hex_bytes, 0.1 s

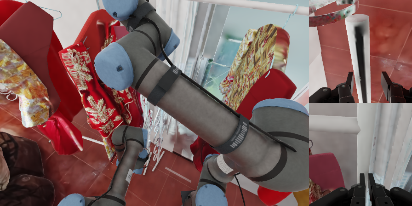R -35 200 634, 12 42 90, 99 0 -13, 7. L -185 1394 575, -32 89 32, -36 20 -91, 44. Camera 1960, 1 74 68, 100 -1 0

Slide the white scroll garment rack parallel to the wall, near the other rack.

800800800800800800EC37FB7E97D0800800800815
